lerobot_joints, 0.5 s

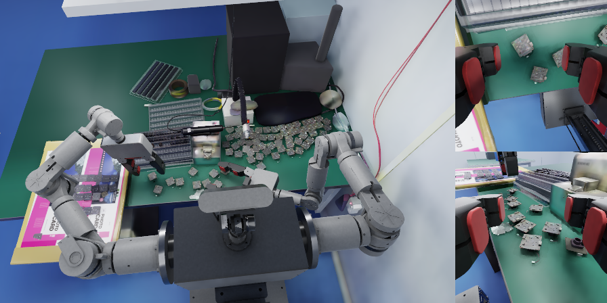R joints -18 92 88 92 -56 -88 -15, 395 53 85, 48 84 -25, 86 -50 -3, 106. L joints -6 54 -2 -80 -99 91 -38, 462 367 93, -1 -14 -99, -16 -98 14, 106. Camera -160 24 1284, 50 -3 -87, -10 -99 -2
{"right_j1.pos": -18.1, "right_j2.pos": 92.2, "right_j3.pos": 87.9, "right_j4.pos": 92.1, "right_j5.pos": -55.6, "right_j6.pos": -87.5, "right_j7.pos": -14.9, "right_grip.pos": 100, "left_j1.pos": -5.9, "left_j2.pos": 53.7, "left_j3.pos": -2.3, "left_j4.pos": -80.0, "left_j5.pos": -99.4, "left_j6.pos": 91.3, "left_j7.pos": -38.3, "left_grip.pos": 100}

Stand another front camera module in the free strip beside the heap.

{"right_j1.pos": -38.5, "right_j2.pos": 97.8, "right_j3.pos": 94.1, "right_j4.pos": 92.4, "right_j5.pos": -38.2, "right_j6.pos": -103.5, "right_j7.pos": -31.5, "right_grip.pos": 100, "left_j1.pos": -5.6, "left_j2.pos": 53.8, "left_j3.pos": -2.1, "left_j4.pos": -79.5, "left_j5.pos": -99.5, "left_j6.pos": 91.2, "left_j7.pos": -38.2, "left_grip.pos": 100}
